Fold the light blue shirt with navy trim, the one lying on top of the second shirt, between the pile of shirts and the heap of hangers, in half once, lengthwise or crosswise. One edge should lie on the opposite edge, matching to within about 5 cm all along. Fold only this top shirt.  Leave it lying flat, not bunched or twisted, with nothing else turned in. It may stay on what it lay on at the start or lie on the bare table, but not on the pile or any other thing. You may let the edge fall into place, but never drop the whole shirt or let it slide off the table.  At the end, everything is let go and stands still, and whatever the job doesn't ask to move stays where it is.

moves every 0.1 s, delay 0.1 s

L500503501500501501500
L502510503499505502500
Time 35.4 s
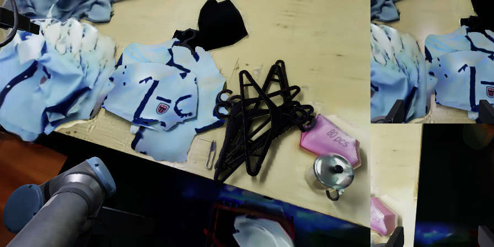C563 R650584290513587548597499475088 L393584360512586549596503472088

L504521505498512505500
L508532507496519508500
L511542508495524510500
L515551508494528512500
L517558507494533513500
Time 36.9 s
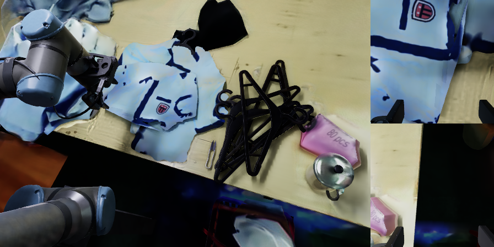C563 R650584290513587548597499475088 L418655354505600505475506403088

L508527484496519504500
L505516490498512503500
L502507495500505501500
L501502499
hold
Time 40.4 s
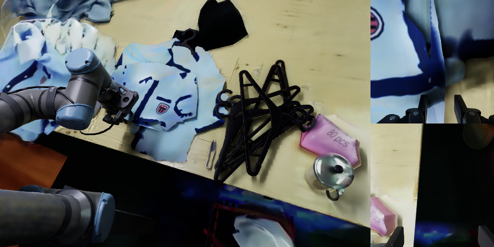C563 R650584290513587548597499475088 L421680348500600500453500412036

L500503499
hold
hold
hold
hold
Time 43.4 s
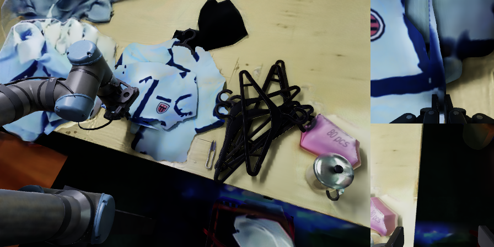C563 R650584290513587548597499475088 L421677348498600494453493412009

L502485503494500503491
L502485504494500503491
L503485505494500503492
L503485504494500503491
L503486504494500503491
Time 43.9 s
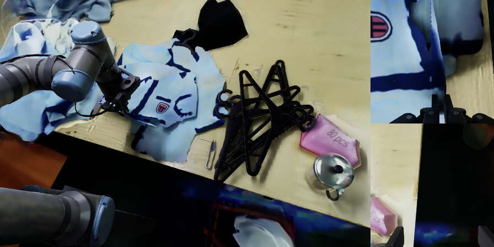C563 R650584290513587548597499475088 L422669350494598484454483413009

L503486505494500503491
L503487507494500503491
L504486508494500503491
L504486508494500502491
L504487507494500502491
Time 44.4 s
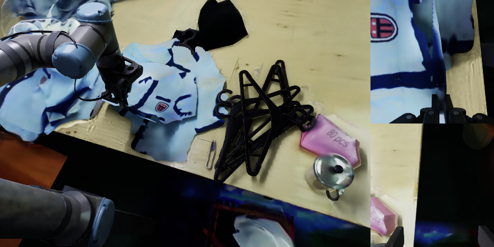C563 R650584290513587548597499475088 L423664352490596475455473415009

L505488508494500502491
L505489509495500503491
L505489510495500503491
L505489509495500503491
L506489509494499503491
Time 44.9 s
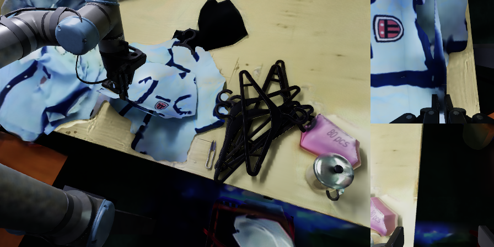C563 R650584290513587548597499475088 L425658356486593467456464418009

L506490510494499503491
L506491511494500502491
L506491512495500502491
L507491512495500502491
L507491512495500503491
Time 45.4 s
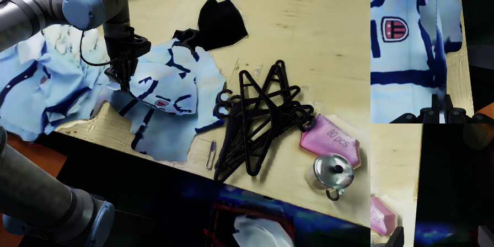C563 R650584290513587548597499475088 L427653362483589458458455421009

L507493512495500503491
L507494513495500502491
L507495513495499502491
L507495513495500502491
L507495512496500503491
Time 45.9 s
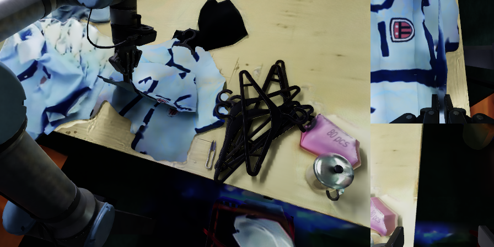C563 R650584290513587548597499475088 L430649368480585451460447425009

L507496513496500502491
L508497514496499502491
L508498514496499502491
L508498514496500502491
L508498514496500502491
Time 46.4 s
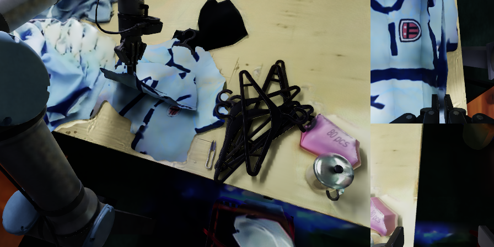C563 R650584290513587548597499475088 L433647374478581445463441429009

L505499509497500501491
L505500509497499502491
L506501510497500502491
L508502514497499502491
L508502514497500502491
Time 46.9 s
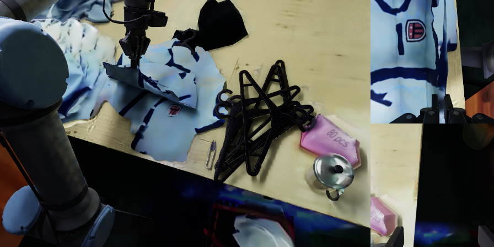C563 R650584290513587548597499475088 L435647379477577441464437431009

L508502514497499502491
L506501509
L505502508498500501491
L506503510498500501491
L508505514497500501491
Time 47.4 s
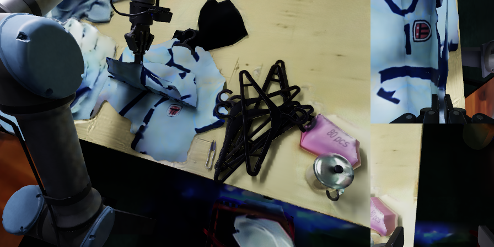C563 R650584290513587548597499475088 L438648385475574438466433434009

L508505513497499501491
L508505513497499501491
L505504508
L505505508498500501491
L506506509
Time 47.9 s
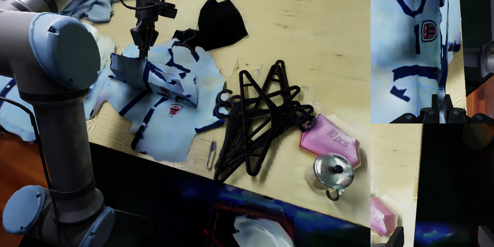C563 R650584290513587548597499475088 L441649390475571435468430436009

L508508513498500502491
L508509512
L507509512498499502491
L507510511
L506510511498499501491
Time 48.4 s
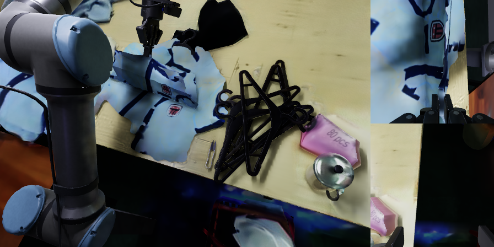C563 R650584290513587548597499475088 L443652395474570433469428438009

L506510509
L505509508
L505508507499500501491
L505508507
L504506506
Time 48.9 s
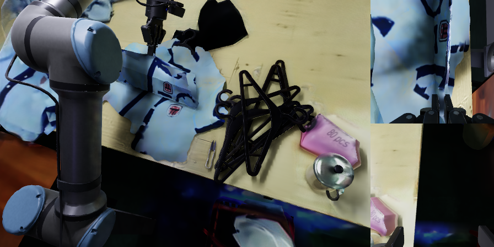C563 R650584290513587548597499475088 L445656400474568431471427439009

L503506504
L503506504
L503507503
L503506503499500501491
L503506502
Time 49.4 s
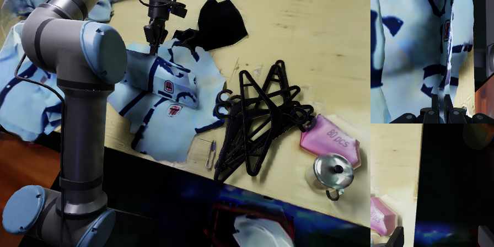C563 R650584290513587548597499475088 L446659402473567431471426439009

L503505503
L502505502
L502504502
L502504502
L502504502
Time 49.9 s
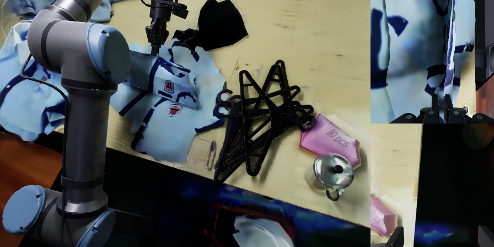C563 R650584290513587548597499475088 L447661403473567431471426440009

L502504501
L502504501
L502503501
L502503501
L502503501
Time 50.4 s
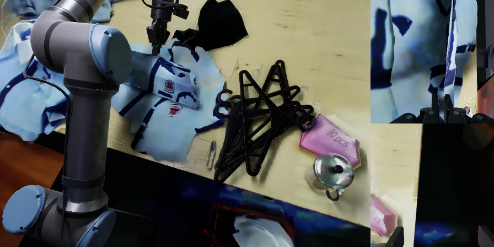C563 R650584290513587548597499475088 L447662404473567431471426440009

L502503501
L502503501
L502503501500499501491
L502504501
L502503501
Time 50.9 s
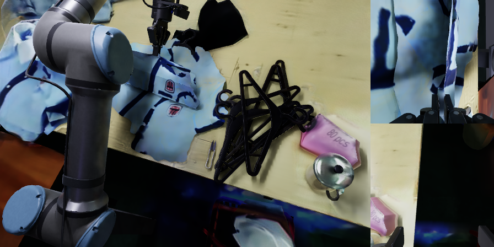C563 R650584290513587548597499475088 L448663405473567431472426439009

L502503500
L501502500
hold
hold
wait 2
L501501500500500500540
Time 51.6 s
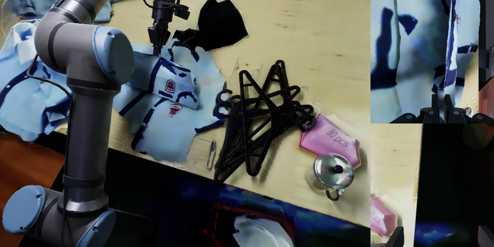C563 R650584290513587548597499475088 L448663405473567431472426439009

L501501500500500500540
L501500500500500500540
L500500500500500500540
L500499500500500500540
L500500500500500500540
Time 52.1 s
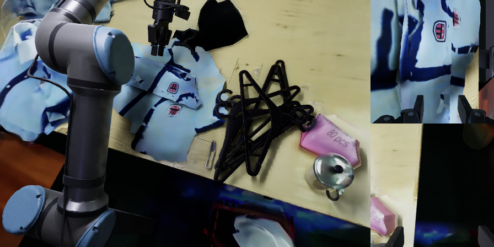C563 R650584290513587548597499475088 L448664405473567431472425439051

L500500500500500500531
L500500500500500500519
L500500500500500500508
hold
hold
